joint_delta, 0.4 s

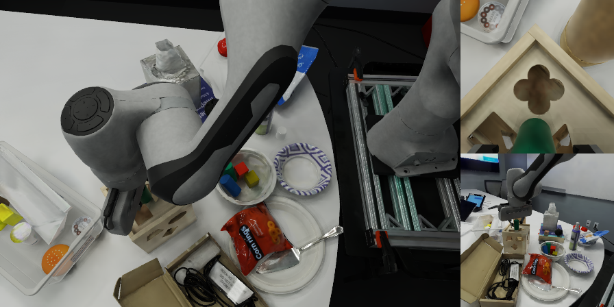R joints 7 31 12 -109 -10 139 77, 598 205 172, 1 0 -100, -10 -99 0, 49. Camera 410 420 777, 2 -45 -89, -100 -5 1

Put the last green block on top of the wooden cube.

R493479508496510483489499
